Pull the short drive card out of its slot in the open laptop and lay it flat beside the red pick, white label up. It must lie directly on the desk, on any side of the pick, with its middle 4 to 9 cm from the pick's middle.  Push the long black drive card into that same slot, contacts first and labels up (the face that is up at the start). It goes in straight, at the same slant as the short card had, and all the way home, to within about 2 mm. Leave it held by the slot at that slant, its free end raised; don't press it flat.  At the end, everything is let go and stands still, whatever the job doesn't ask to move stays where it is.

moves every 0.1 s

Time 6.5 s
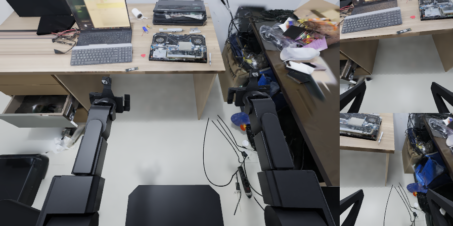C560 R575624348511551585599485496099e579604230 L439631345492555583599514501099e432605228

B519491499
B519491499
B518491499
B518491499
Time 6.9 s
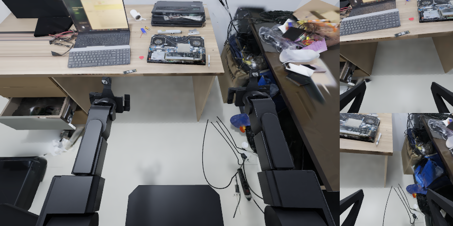C560 R575624348511551585599485496099e579604230 L439631345492555583599514501099e432605228

B518491499
B519492499
B519492499
B519492499
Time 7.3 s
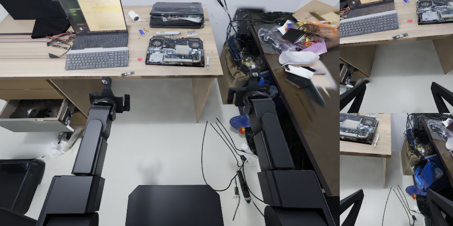C560 R575624348511551585599485496099e579604230 L439631345492555583599514501099e432605228

B519491499
B519491499
B519491499
B519491499
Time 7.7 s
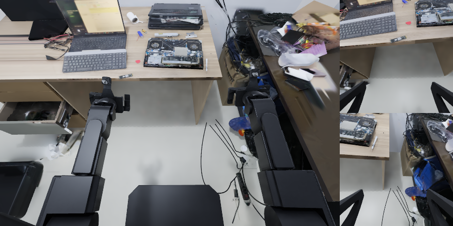C560 R575624348511551585599485496099e579604230 L439631345492555583599514501099e432605228

B519491499
B519491499
B519491499
B519491499
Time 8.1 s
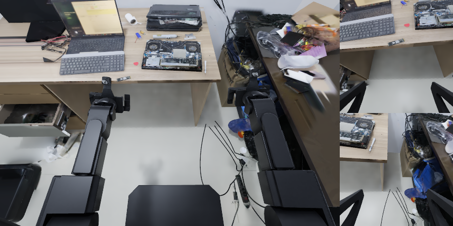C560 R575624348511551585599485496099e579604230 L439631345492555583599514501099e432605228

B519491499
B519491499
B519491499
B519491499
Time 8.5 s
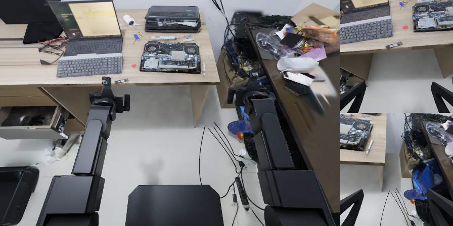C560 R575624348511551585599485496099e579604230 L439631345492555583599514501099e432605228

B519491499
B519491499
B519491499
B519491499
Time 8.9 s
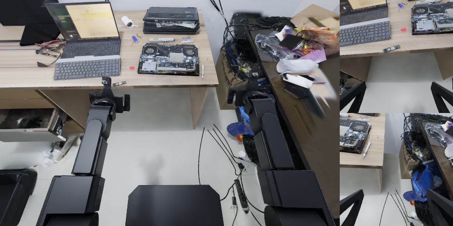C560 R575624348511551585599485496099e579604230 L439631345492555583599514501099e432605228

B519491500
B519491499
B519491499
B518491499
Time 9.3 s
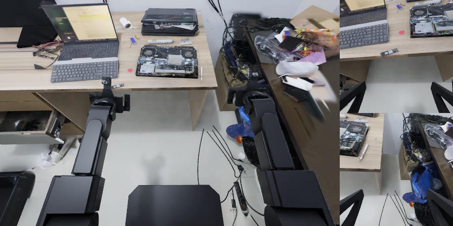C560 R575624348511551585599485496099e579604230 L439631345492555583599514501099e432605228

B518491499
B518491499
B519491499
B519492499
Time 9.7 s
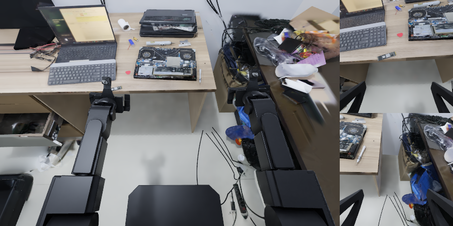C560 R575624348511551585599485496099e579604230 L439631345492555583599514501099e432605228

B519492499
B519491499
B519491499
B519491499
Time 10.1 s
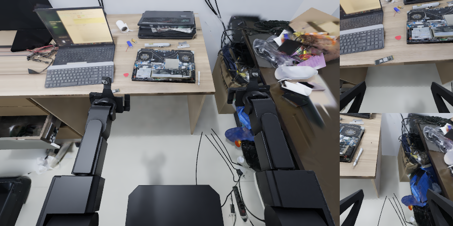C560 R575624348511551585599485496099e579604230 L439631345492555583599514501099e432605228

B519491499
B519491499
B519491499
B519491499
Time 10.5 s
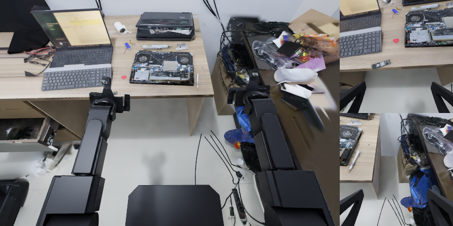C560 R575624348511551585599485496099e579604230 L439631345492555583599514501099e432605228

B519491499
B519491499
B519491499
B519491499
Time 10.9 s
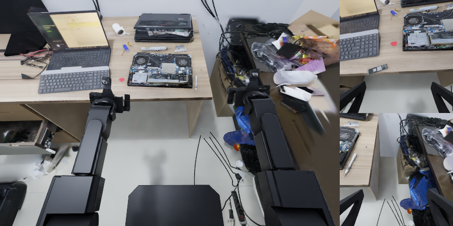C560 R575624348511551585599485496099e579604230 L439631345492555583599514501099e432605228

B519491499
B519491499
B519491499
B519491499
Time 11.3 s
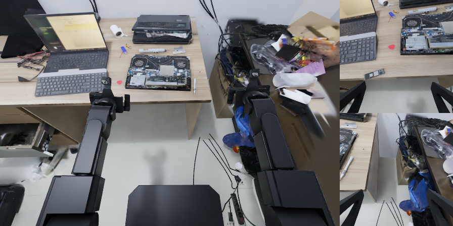C560 R575624348511551585599485496099e579604230 L439631345492555583599514501099e432605228

B519491499
B519492499
B518492499
B518492499
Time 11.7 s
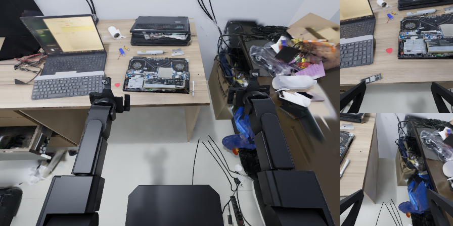C560 R575624348511551585599485496099e579604230 L439631345492555583599514501099e432605228

B518491499
B519491499
B519491499
B519491499
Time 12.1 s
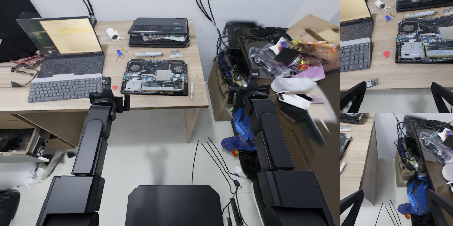C560 R575624348511551585599485496099e579604230 L439631345492555583599514501099e432605228

B519491499
B519491499
B519491499
B519491499
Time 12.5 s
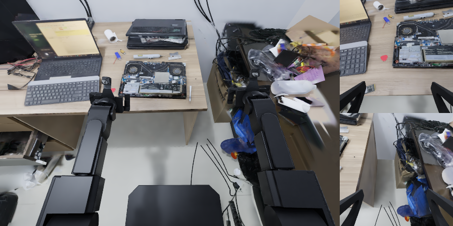C560 R575624348511551585599485496099e579604230 L439631345492555583599514501099e432605228

B519491499
B519491499
B519491499
B519491499
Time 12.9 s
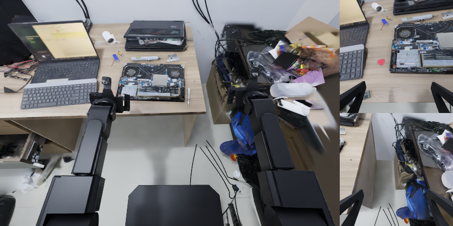C560 R575624348511551585599485496099e579604230 L439631345492555583599514501099e432605228

B519491499
B519491499
B519491499
B519491499
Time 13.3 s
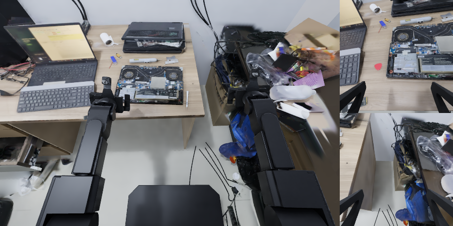C560 R575624348511551585599485496099e579604230 L439631345492555583599514501099e432605228

B519491499
B519491499
B519491499
B519492500
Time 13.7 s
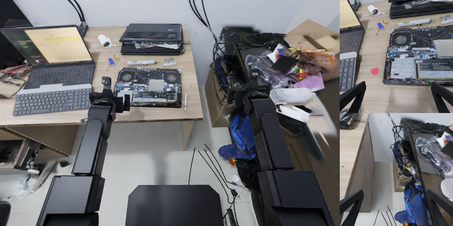C560 R575624348511551585599485496099e579604230 L439631345492555583599514501099e432605228

B519492499
B519492499
B519491499
B519491499
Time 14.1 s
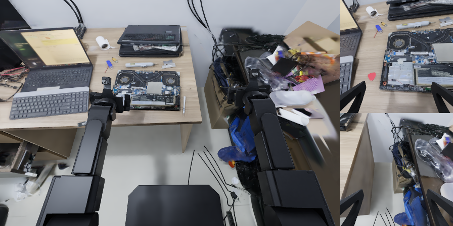C560 R575624348511551585599485496099e579604230 L439631345492555583599514501099e432605228

B519491499
B519491499
B518491499
B518491499
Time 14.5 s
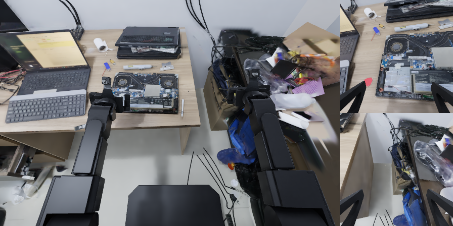C560 R575624348511551585599485496099e579604230 L439631345492555583599514501099e432605228

B518491499
B519491499
B519491499
B519491499
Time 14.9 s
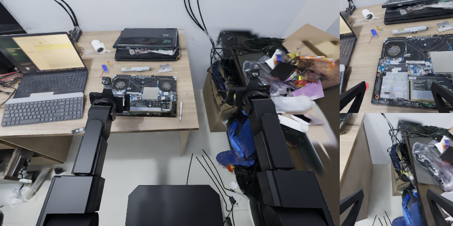C560 R575624348511551585599485496099e579604230 L439631345492555583599514501099e432605228

B519491499
B519491499
B519491499
B519491499
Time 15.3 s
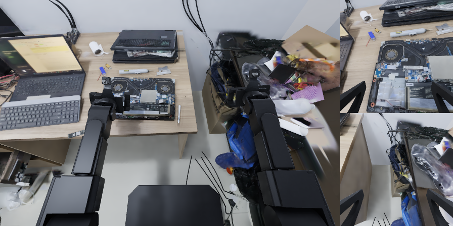C560 R575624348511551585599485496099e579604230 L439631345492555583599514501099e432605228

B519491499
B519491499
B519491499
B519491499
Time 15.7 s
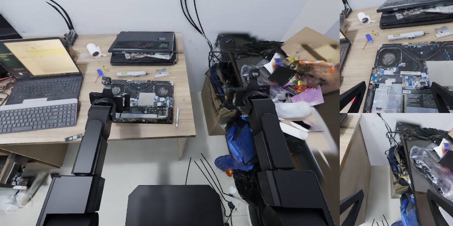C560 R575624348511551585599485496099e579604230 L439631345492555583599514501099e432605228

B519491499
B519492499
B519492499
B519492499
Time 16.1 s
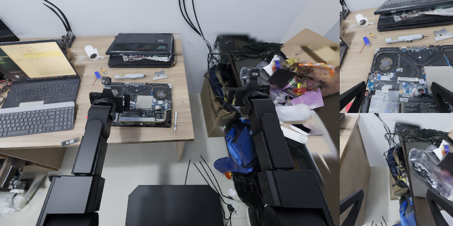C560 R575624348511551585599485496099e579604230 L439631345492555583599514501099e432605228

B519491499
B519491499
B519491499
B514493499
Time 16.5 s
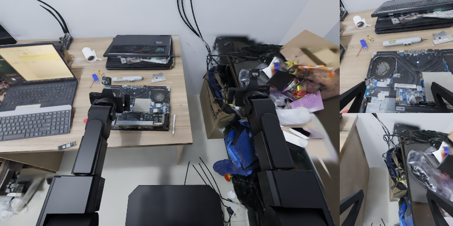C560 R575624348511551585599485496099e579604229 L439631345492555583599514501099e432605228

B510495500
B505497500
hold
hold
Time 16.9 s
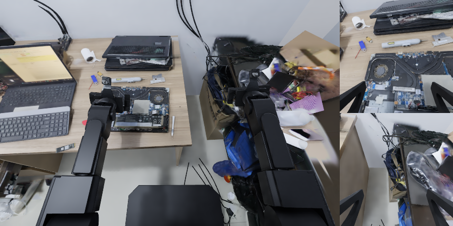C560 R575624348511551585599485496099e579604230 L439631345492555583599514501099e431605228

hold
L512501499495512503492
L523504497490524507492
L523502497489529510487
L517497501489528511492
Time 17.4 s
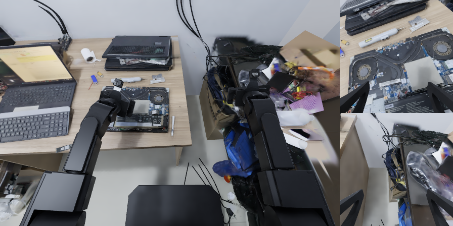C560 R575624348511551585599485496099e579604230 L450634342513567573592519467086e423602232

L522496503489529510488
L524499501489529509493
L520504500489528510487
L519506499488528510492
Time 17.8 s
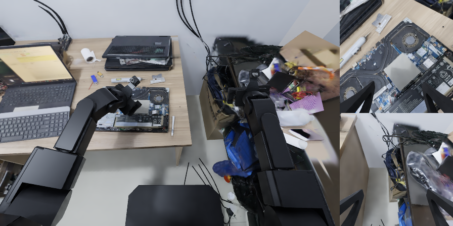C560 R575624348511551585599485496099e579604230 L462634341532579552567520428070e415595246

L520505499487528510488
L519504500488528510492
L518505500488527510487
L517507500487527510492
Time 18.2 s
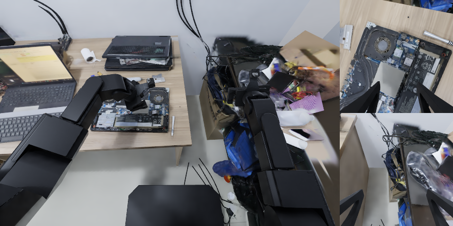C560 R575624348511551585599485496099e579604230 L471636339536591522528513405053e415586265

L521511499487526509490
L529513499487525508494
L523521499491515505495
L512526501496504503500
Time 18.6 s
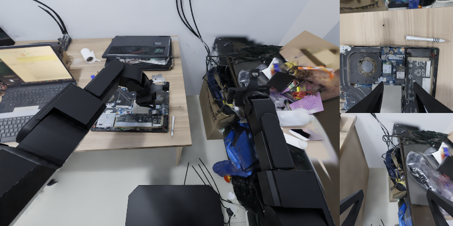C560 R575624348511551585599485496099e579604230 L483640340533594502499502400045e424578281

L499518498498500502500
L495510496498500502500
L496502499
L496502499
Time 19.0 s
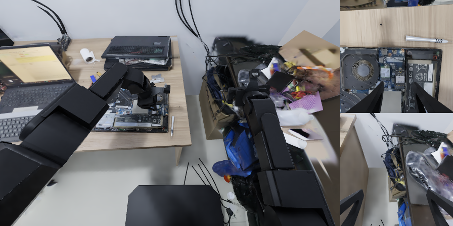C560 R575624348511551585599485496099e579604230 L482643339532595501499501400044e426578282

L496502499
L496502499
L496501499
L497500500
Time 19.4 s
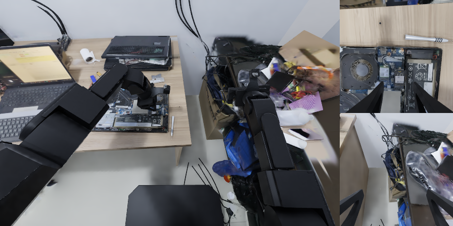C560 R575624348511551585599485496099e579604230 L482644339531595500499501400044e426578282

hold
hold
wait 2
L500506499
L500512498
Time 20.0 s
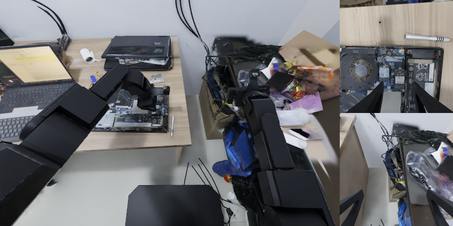C560 R575624348511551585599485496099e579604230 L482646339531595500499501400044e426578282

L499512497
L499510498
L500508499
L501507499499501500500
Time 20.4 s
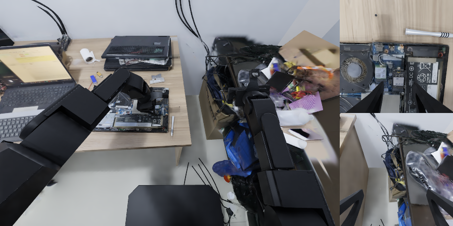C560 R575624348511551585599485496099e579604230 L480650338531595500499500400044e426577283

L503506499
L505505500
L507502503
L507501504
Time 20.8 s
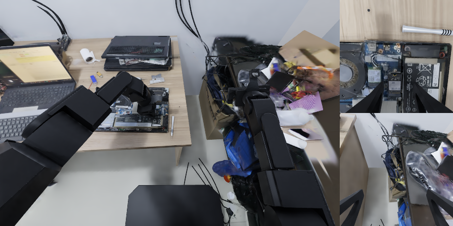C560 R575624348511551585599485496099e579604230 L480654337531595499498499400044e427577283

L506498504
L505496504
L506495504
L505495504
L505495504
L505495504
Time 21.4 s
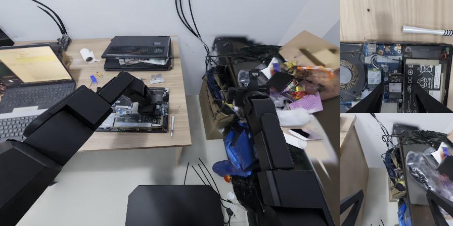C560 R575624348511551585599485496099e579604230 L481654337531595499498499400044e428577284

L504495503
L503497501
L501498501
L501498501
L501498501
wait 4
L501500500
L503501501
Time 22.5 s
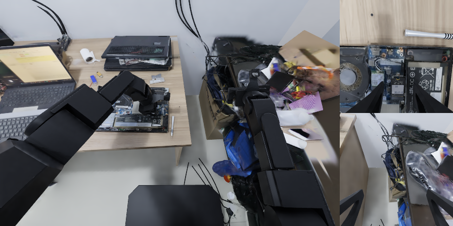C560 R575624348511551585599485496099e579604230 L482654338531595499498500400044e428577284

L503502500
L503502500
L501502499
L500503499
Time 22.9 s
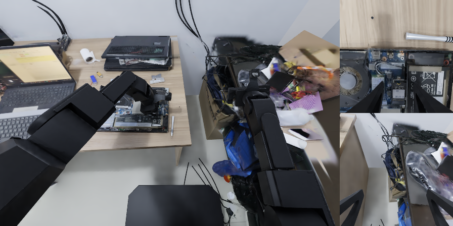C560 R575624348511551585599485496099e579604230 L484654338531595499498500400044e430577285

L500502499
hold
hold
hold
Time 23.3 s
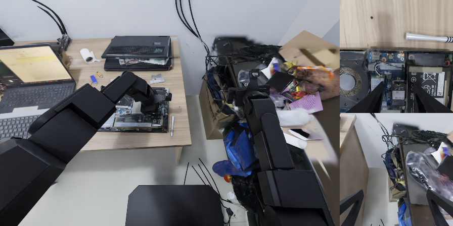C560 R575624348511551585599485496099e579604230 L484655338531595499498500400044e430577285

L499500500500501501464
L499500500500501501464
L500499500500500500478
L500499500500500500489
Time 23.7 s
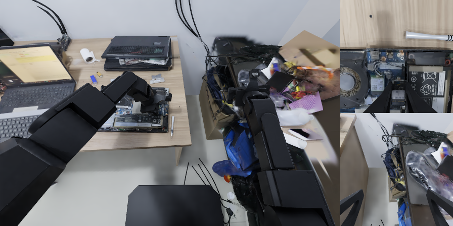C560 R575624348511551585599485496099e579604230 L483655338530595499497500400020e430577285

L500499500500500500489
L500499500500500500489
L501498500
L502498500
L504497499
L506497499
L507497499
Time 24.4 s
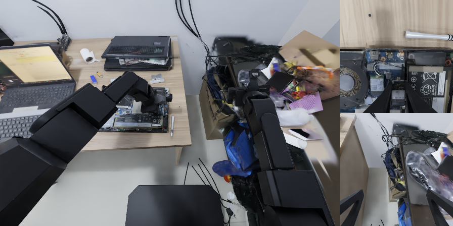C560 R575624348511551585599485496099e579604230 L483655338528596499497500400021e431577285

L508497499
L510496499
L512495499
L514494498500500497490
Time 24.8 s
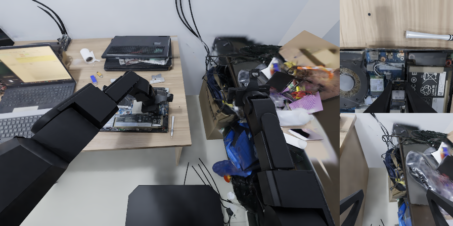C560 R575624348511551585599485496099e579604230 L484656338526596499498500400020e431577285

L516494499500500496490
L516493499500500496490
L515494499500500496490
L514494498500500496490
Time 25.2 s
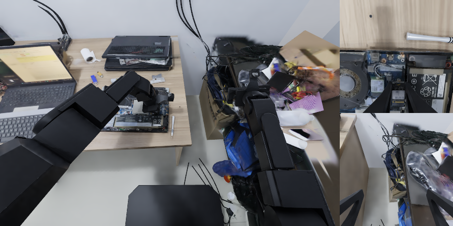C560 R575624348511551585599485496099e579604230 L486655338528596499498500400021e432577285

L512495498500501497490
L506496499
L502498499
L501498499
L501498499
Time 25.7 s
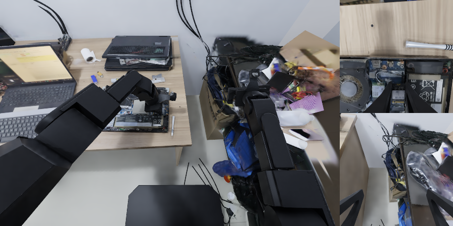C560 R575624348511551585599485496099e579604230 L488654338529596499497500400021e433577285

L501498500
hold
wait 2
L499488499
L499477500
